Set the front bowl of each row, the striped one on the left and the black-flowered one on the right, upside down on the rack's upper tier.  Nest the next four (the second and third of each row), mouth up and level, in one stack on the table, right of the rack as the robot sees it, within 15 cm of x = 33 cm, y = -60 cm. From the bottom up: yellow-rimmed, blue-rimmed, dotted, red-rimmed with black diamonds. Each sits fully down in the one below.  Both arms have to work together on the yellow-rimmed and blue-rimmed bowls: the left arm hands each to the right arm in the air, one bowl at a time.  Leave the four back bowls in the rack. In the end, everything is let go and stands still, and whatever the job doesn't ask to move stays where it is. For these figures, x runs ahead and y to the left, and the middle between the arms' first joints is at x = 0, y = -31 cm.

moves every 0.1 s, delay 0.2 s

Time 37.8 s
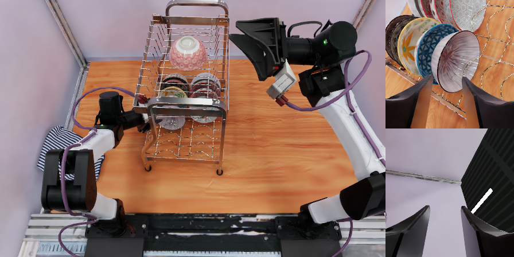C560 R518604372401486495515406469041 L466707390580534550536540416043

L512494518518508512500
L512493518518508512500
L511494517517507511500
L511495516516507511500
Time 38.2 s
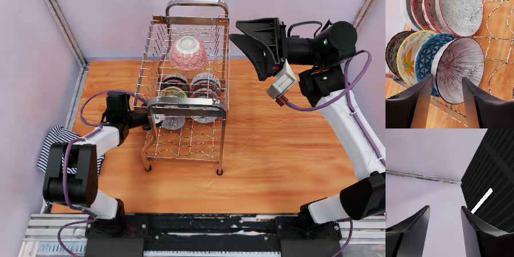C560 R518604372401486495515406469041 L470707392582535546522554419043

L510495515516506510500
L509495514515506509500
L508495513515506509500
L506494513514506508500
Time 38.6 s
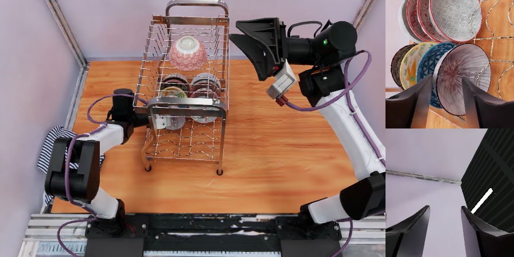C560 R518604372401486495515406469041 L474708393583536543510566426043

L506492512514506508500
L505492511513506507500
L505492510512505506500
L505494509511505506500
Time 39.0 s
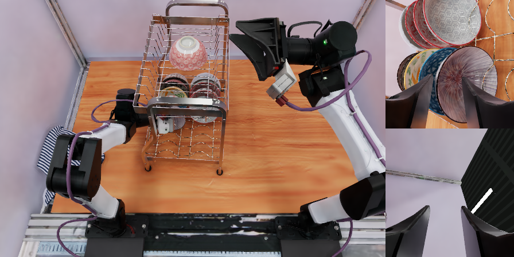C560 R518604372401486495515406469041 L476708394583537541500575434043

L506494509511506506500
L506494510511506505500
L506494510510506505500
L506494509509505504500
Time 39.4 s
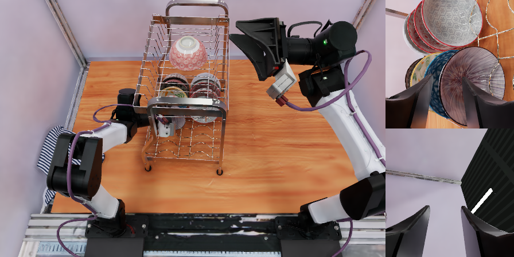C560 R518604372401486495515406469041 L477708395584537540492581442043

L505493508507504503500
L505493507504503502500
L504493507502502501500
L503494506
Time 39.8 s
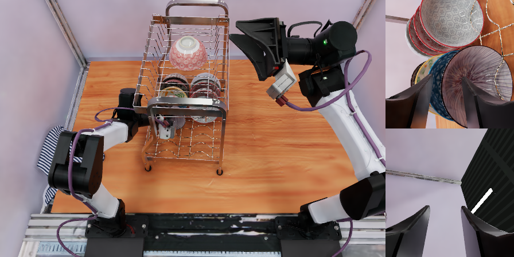C560 R518604372401486495515406469041 L478708396584537539486585449043

L503496504
L503497503
L502498503
L502499502
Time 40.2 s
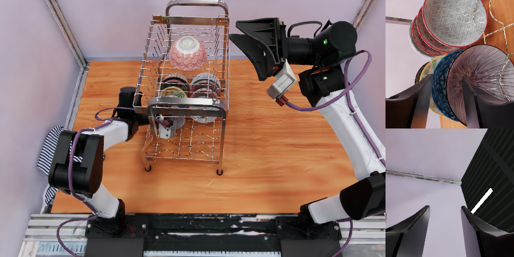C560 R518604372401486495515406469041 L478707397584537539485586451043

hold
hold
hold
hold
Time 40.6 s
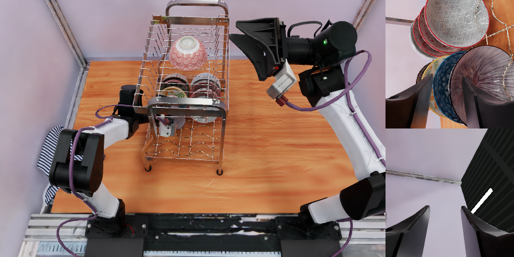C560 R518604372401486495515406469041 L479706397584538538485585450043

hold
L501499498501500500490
L502500496501500500490
L501500496501500500460
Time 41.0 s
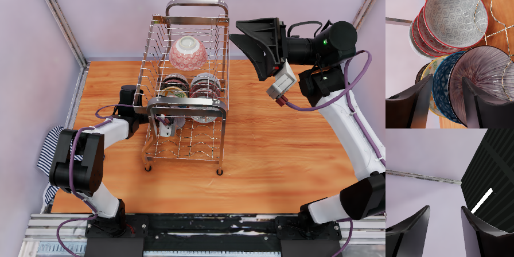C560 R518604372401486495515406469041 L479706397584538538485585450042

L500500497501499500467
L498500498501499500480
L498499499501499500494
L498499499501499500494
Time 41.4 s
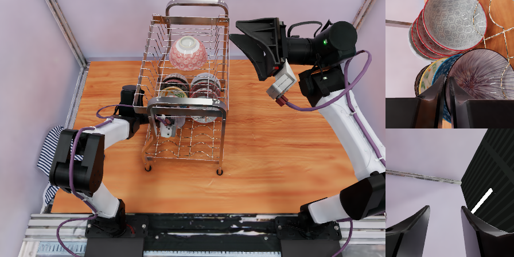C560 R518604372401486495515406469041 L480707397585538537484585450007

L498498499502499499494
L499497499507499499494
L500495498511499499494
L500492499516499500494
L501489500520500500494
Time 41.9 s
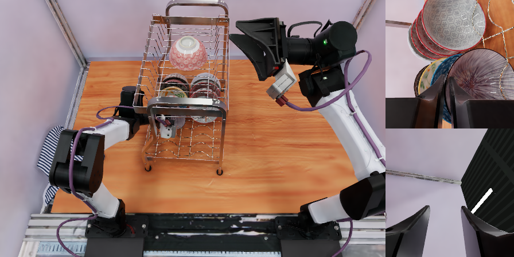C560 R518604372401486495515406469041 L480707396585537538484586451007

L502488500523501500494
L503487500525502501494
L503488498526503502494
L502489496527504503494
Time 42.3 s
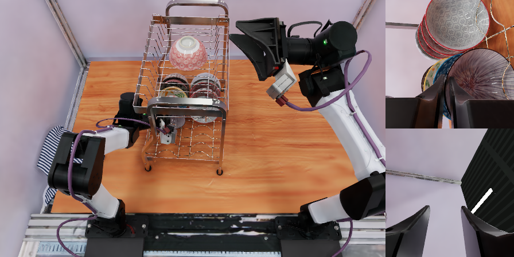C560 R518604372401486495515406469041 L479706395585531542485592463008

L502489493528505503494
L501490492527505502494
L500490491526506502494
L500488489526507501494
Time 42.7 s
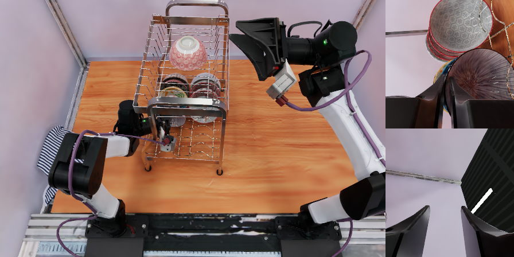C560 R518604372401486495515406469041 L480706392586524545483597482008

L500487488524508500494
L500485488523508499494
L502480491517506497494
L502476493512502495494
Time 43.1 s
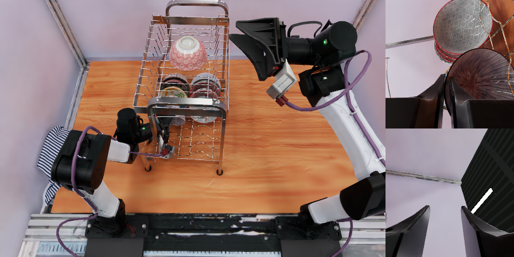C560 R518604372401486495515406469041 L480705389588517544481598500008

L501473498507499494494
L498473502504495493494
L499475503504495494494
L498478503505496496494
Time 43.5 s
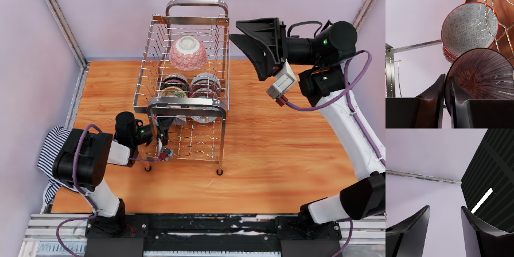C560 R518604372401486495515406469041 L480703387590512542484599506008

L497483503505496498494
L496486504505496498494
L496487504506496499494
L497488503505497499494
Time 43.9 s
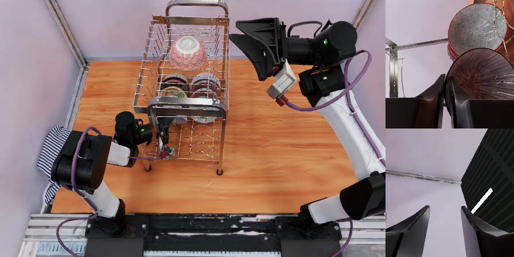C560 R518604372401486495515406469041 L481700387590510542487599505008

L497489503505497499494
L498490502504498499494
L499494501503499500494
L500498500
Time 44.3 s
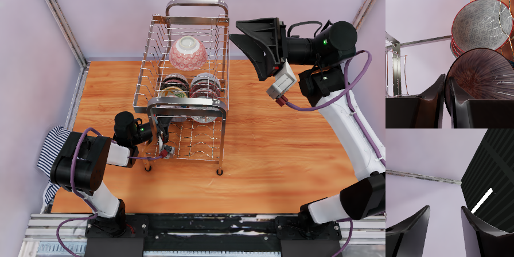C560 R518604372401486495515406469041 L480698387589508545488599507008

hold
hold
hold
hold
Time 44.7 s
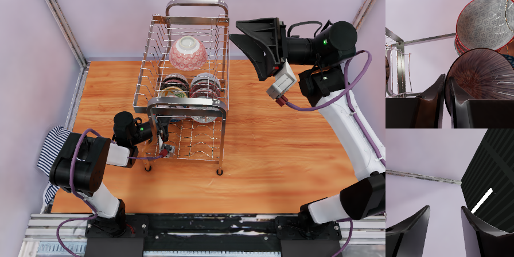C560 R518604372401486495515406469041 L480697388589507546488599509008

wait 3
L500500501497499499494
L500499501493497499494
R500500500497500500533 L499496503488494497494
R499501501493500500533 L498495504483491496494
R499501502486499500523 L497496507478489495494
R499501504481499500500 L496499509475488494494
R498501505476498500500 L495500512473487494494
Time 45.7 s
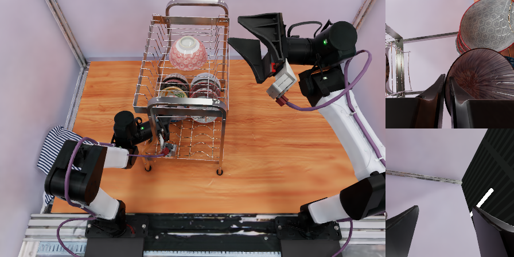C560 R518604373401486495515405471073 L481695387587508549489599502008

R497501505473498500500 L495497514473486494494
R497503507470498500500 L494497515474486492494
R496505508468498499500 L493498514475487490494
R494507510467497499500 L492502514476488487494
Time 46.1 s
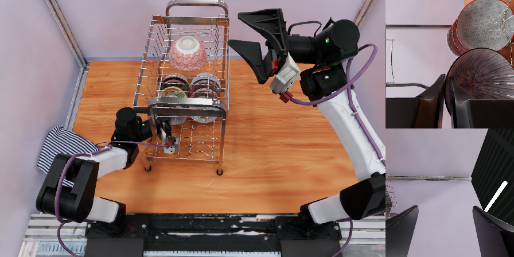C560 R518603373401485497515402489074 L480694387582516555495598480008

R494508510466497499500 L492503514476489485494
R493509510466497499500 L492499515478489484494
R494510510465497499500 L491496516479489483494
R494509509466497500500 L492496517479489482494
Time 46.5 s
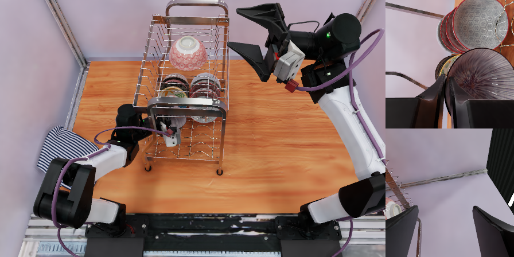C560 R518603374401485499515402515074 L478696389578521559507591459008

R494509508466497500500 L490499517479488482494
R494509508466497500500 L490501516479488482494
R494507507467497500500 L491501515479489482494
R494507507467496500500 L484497513482493479494
